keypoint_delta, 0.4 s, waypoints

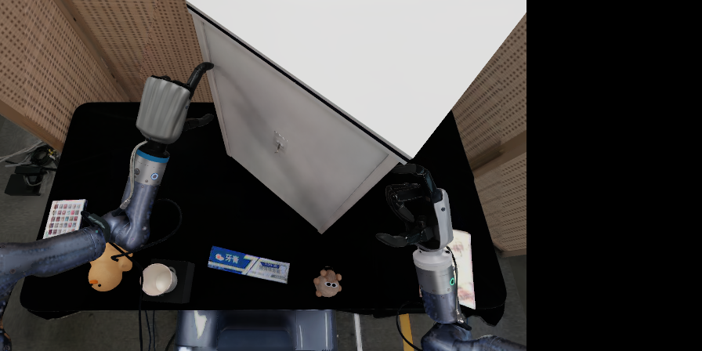R 189 412 119, -80 -59 -12, 16 -39 91, 91, tips -12 81 134, -17 156 142, -21 85 84, -35 80 71, -51 87 61. L -107 460 360, 58 50 65, 12 -84 54, 90, tips -18 83 133, -12 159 137, 6 84 83, 22 84 71, 39 90 64. Camera 886, 0 93 38, 100 -1 0

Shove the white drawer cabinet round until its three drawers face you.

R477499501502502493499500502t500501499i500500500 L490499512499499504497507497t500501499i500499500
